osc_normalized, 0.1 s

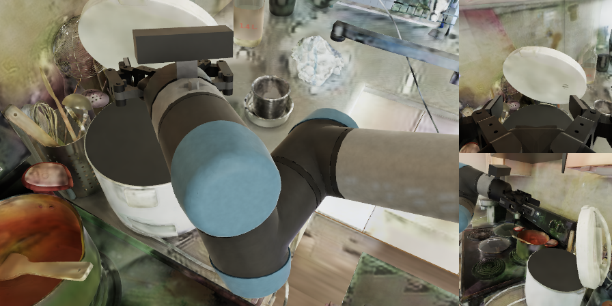R 549 -82 597, 71 -64 -28, -69 -71 -12, 85. Camera 266 247 905, 32 -58 -75, -88 -48 0

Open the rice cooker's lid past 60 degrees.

done
